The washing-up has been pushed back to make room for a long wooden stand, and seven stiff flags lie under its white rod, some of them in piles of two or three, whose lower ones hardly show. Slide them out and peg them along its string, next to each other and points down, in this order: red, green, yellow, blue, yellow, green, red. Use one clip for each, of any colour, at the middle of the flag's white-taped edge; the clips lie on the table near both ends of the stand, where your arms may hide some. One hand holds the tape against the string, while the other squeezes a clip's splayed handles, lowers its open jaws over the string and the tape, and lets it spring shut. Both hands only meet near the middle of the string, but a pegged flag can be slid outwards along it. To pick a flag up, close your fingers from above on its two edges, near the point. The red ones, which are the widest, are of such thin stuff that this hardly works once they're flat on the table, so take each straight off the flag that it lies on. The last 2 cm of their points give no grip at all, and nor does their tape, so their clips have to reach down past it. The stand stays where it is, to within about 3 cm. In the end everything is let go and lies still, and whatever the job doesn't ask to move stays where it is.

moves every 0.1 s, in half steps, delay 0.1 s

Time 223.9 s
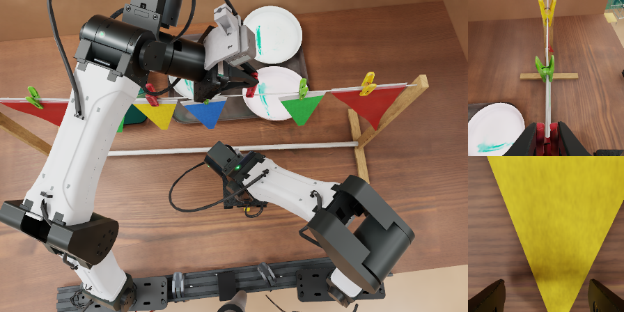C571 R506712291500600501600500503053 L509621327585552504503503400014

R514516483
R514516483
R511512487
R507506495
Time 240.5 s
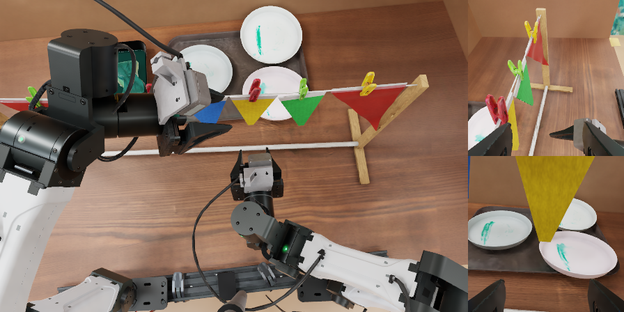C571 R511666310497520598599491505053 L496610304589539522522506403047

R498464480498504520500 L468522460489472489500
R498466482498504518500 L473522471489474491500
R497470488500504516500 L483522486487480495500
R497470492502504516500 L488522499488484497500
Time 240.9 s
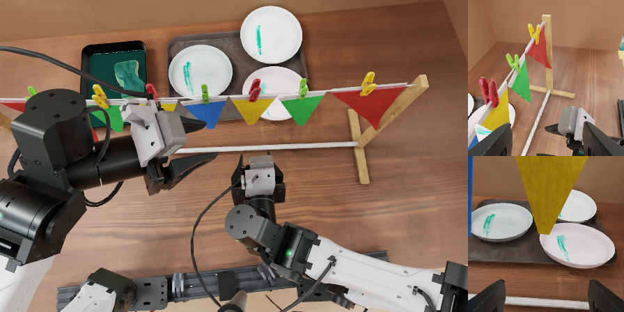C571 R511664307497525597600493505053 L490611294589532534534505406047

R497474494504504515500 L495518510490490499500
R497476494505504513500 L498518514492492501500
R497476494505502511500 L500514514494496501500
R498476496505502509500 L500512514494496503500
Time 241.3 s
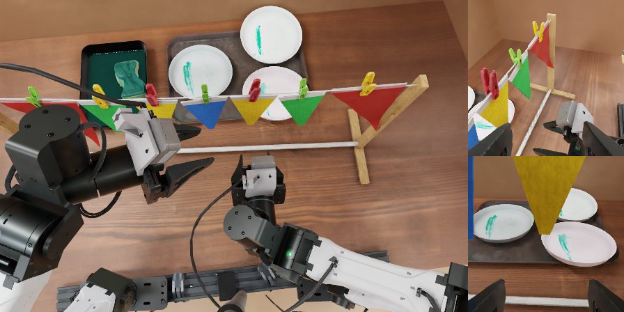C571 R511663306497525597600496504053 L489612293588532537538502408047

R500480496503502506500 L501510512496498504500
R500488498 L501510512
R500496498 L501508512
L501508510
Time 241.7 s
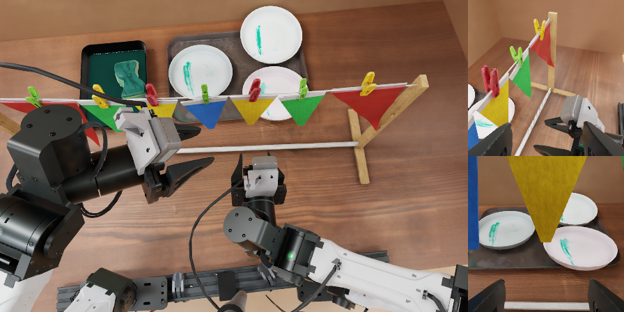C571 R510661306497523597600500503053 L489613293587532537539501408047

L501502508
L500496502
L500494500
L500492500
